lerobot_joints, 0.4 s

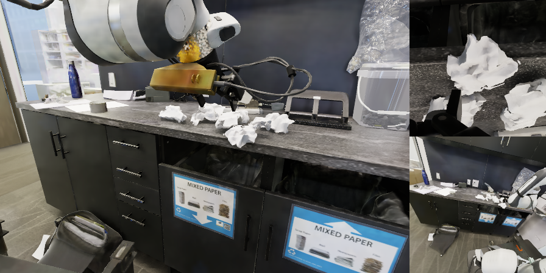R joints -2 9 -14 -152 0 202 3, 550 -160 128, 61 -19 -77, 31 95 0, 88. Camera 34 -242 223, 92 21 -32, 23 -97 1
{"j1.pos": -1.6, "j2.pos": 9.3, "j3.pos": -14.2, "j4.pos": -152.0, "j5.pos": 0.0, "j6.pos": 201.8, "j7.pos": 2.6, "grip.pos": 100}

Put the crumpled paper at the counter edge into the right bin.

{"j1.pos": 6.9, "j2.pos": 23.6, "j3.pos": -17.1, "j4.pos": -145.6, "j5.pos": 16.9, "j6.pos": 211.3, "j7.pos": 3.3, "grip.pos": 100}
